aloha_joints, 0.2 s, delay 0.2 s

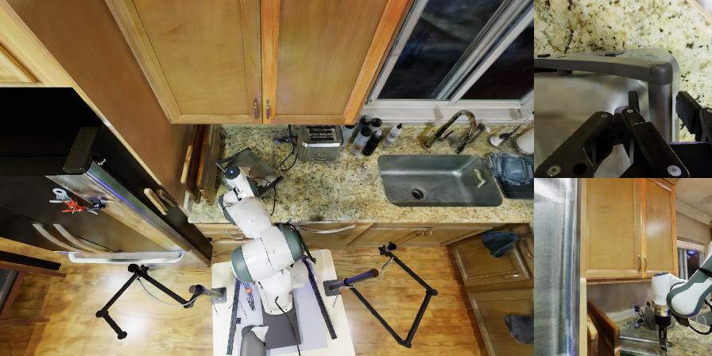R joints -12 -12 27 -149 -10 143 -10, 440 76 190, 12 -16 -98, -49 85 -20, 37. Camera -121 54 1436, 46 -6 -89, -14 -99 0
[-0.217, -0.208, 0.463, -2.607, -0.167, 2.494, -0.175, 0.44]

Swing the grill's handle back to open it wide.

[-0.217, -0.188, 0.451, -2.614, -0.165, 2.515, -0.243, 0.47]
